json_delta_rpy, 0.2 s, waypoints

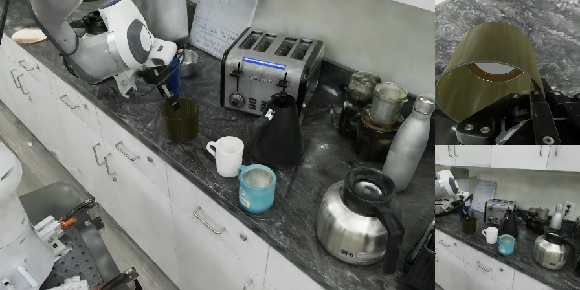R 515 200 275, 36 -9 -93, 20 98 -2, 5. Camera 88 -651 925, 43 63 -65, 83 -56 0

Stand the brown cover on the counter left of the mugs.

{"arm": {"position": {"x": -1.7, "y": 4.9, "z": -8.3}, "rotation": {"roll": 1.0, "pitch": -0.4, "yaw": 0.5}, "grip": 0.00}}
